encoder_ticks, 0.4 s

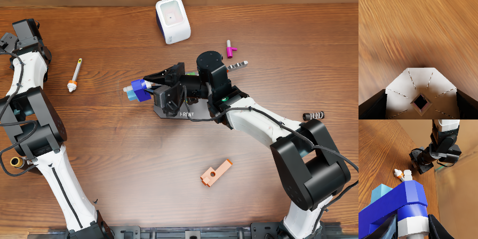R joints 30 113 66 25 -45 -70, 387 114 172, 23 94 -24, 61 6 79, 28. L joints 20 145 114 -27 -28 -33, 538 526 22, 29 60 -75, 88 -48 -4, 57. Camera 49 44 896, 31 -1 -95, -2 -100 0
2385,3330,2802,2334,1541,1252,28,2281,3692,3343,1743,1732,1667,57

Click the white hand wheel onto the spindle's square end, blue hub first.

2397,3328,2801,2332,1521,1250,0,2272,3566,3307,1620,1907,1545,16
